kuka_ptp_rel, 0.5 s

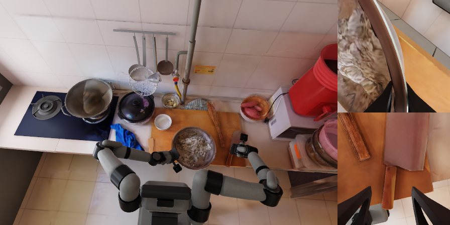R joints -44 95 -64 -106 104 31 15, 333 -454 147, 33 -8 -94, -27 -96 -1, 55. L joints -61 38 -102 -123 -36 29 -32, 289 -56 102, 26 -41 -87, -43 76 -49, 14. Camera -82 -4 1343, 49 1 -87, 5 -100 2

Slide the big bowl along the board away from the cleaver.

R: GRIP(55.9)
L: PTP_REL {A1 -0.11, A2 0.02, A3 -0.08, A4 -0.01, A5 -0.10, A6 -0.01, A7 0.28}
L: GRIP(0.0)
